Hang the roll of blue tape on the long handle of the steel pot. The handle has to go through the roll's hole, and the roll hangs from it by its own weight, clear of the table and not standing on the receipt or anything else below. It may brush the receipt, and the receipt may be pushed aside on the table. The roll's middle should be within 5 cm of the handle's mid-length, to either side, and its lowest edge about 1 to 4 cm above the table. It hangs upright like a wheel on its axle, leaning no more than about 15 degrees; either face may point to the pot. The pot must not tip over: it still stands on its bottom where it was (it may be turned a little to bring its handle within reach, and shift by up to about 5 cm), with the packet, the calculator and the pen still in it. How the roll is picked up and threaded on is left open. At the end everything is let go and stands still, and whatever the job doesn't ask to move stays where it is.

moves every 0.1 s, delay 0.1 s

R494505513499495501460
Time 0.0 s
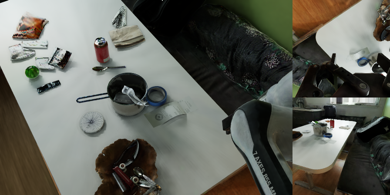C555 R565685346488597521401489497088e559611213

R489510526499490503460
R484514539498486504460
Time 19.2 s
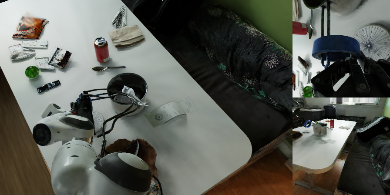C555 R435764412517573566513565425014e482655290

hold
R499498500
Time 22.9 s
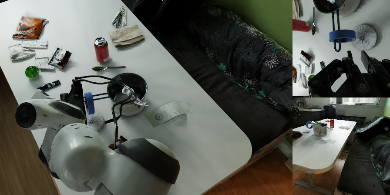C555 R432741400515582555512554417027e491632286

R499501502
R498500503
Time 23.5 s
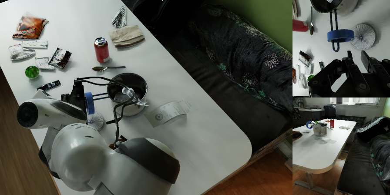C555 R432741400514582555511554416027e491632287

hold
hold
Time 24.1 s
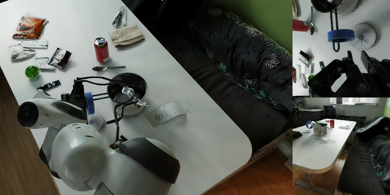C555 R432741400514582555511554416027e491632287

hold
hold
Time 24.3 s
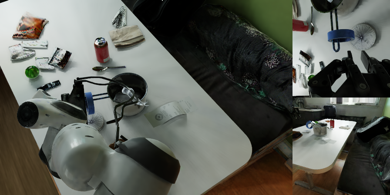C555 R432741400514582555511554416027e491632287

hold
hold
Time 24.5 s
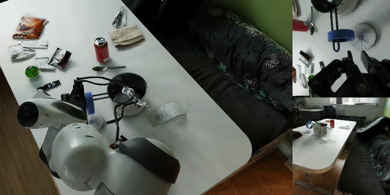C555 R432741400514582555511554416027e491632287

hold
hold
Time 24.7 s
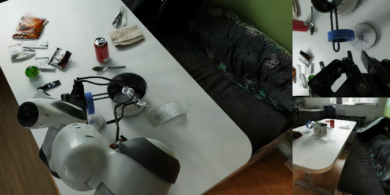C555 R432741400514582555511554416027e491632287

done
